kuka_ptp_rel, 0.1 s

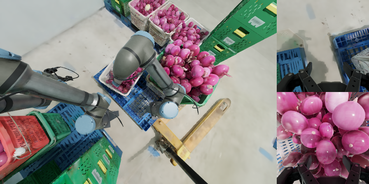R joints -43 -148 -105 -16 91 102, 490 67 399, 0 0 -100, -82 -58 -1, 87. L joints -34 -118 -130 -10 83 34, 417 587 580, 24 9 -97, 35 -94 0, 88. Camera 56 -33 1381, 19 -9 -98, -15 -99 7

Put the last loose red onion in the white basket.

R: PTP_REL {A1 2.07, A2 2.97, A3 -4.81, A4 2.60, A5 -1.26, A6 1.33}
R: GRIP(87.4)
